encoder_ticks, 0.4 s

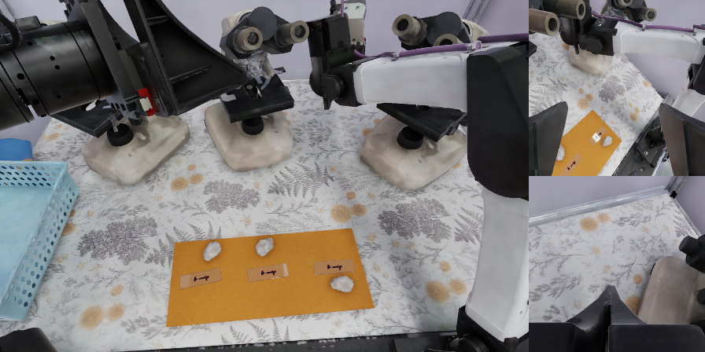R joints 22 117 84 5 50 8, 536 -221 169, 82 -50 -29, -45 -87 22, 0. L joints -42 57 66 -15 13 -30, 217 42 398, 59 -80 -10, -67 -56 49, 87. Camera -47 -2 571, 61 -2 -79, -5 -100 -1
2299,3384,3006,2108,2623,2142,0,1569,2691,2802,1873,2195,1709,87

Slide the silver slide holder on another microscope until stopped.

2290,3347,2965,2123,2457,2345,0,1569,2691,2802,1873,2195,1709,87
